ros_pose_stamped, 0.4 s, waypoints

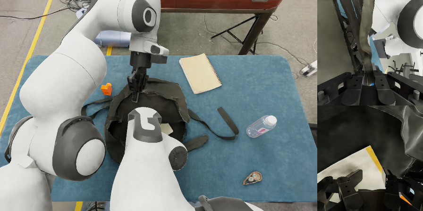R 431 49 32, 42 36 -83, -12 93 34, 40. L 519 69 235, -77 15 -62, -55 33 77, 8. Camera 216 -19 861, 39 1 -92, 1 -100 -1
right_pose: {position: {x: 0.4309, y: 0.0488, z: 0.0317}, orientation: {x: -0.020, y: 0.957, z: 0.184, w: 0.223}}
right_gripper: {position: 0.0397}
left_pose: {position: {x: 0.5187, y: 0.0689, z: 0.2354}, orientation: {x: 0.493, y: -0.752, z: -0.307, w: 0.312}}
left_gripper: {position: 0.0083}

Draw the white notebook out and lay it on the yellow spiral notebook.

right_pose: {position: {x: 0.4262, y: 0.0430, z: 0.0334}, orientation: {x: -0.018, y: 0.959, z: 0.188, w: 0.211}}
left_pose: {position: {x: 0.5187, y: 0.0689, z: 0.2354}, orientation: {x: 0.492, y: -0.752, z: -0.308, w: 0.312}}
left_gripper: {position: 0.0002}
